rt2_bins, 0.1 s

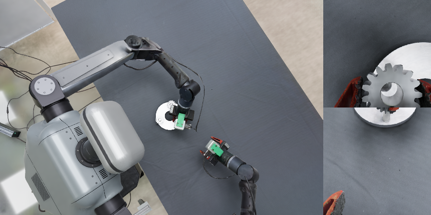R 400 -213 108, -23 67 -71, 94 33 0, 70. L 352 -52 58, -37 -35 -86, -70 71 1, 42. Camera 246 -61 1231, 6 9 -99, 86 -52 0

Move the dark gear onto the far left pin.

0 128 128 128 128 128 128 44 128 128 128 128 128 128 255
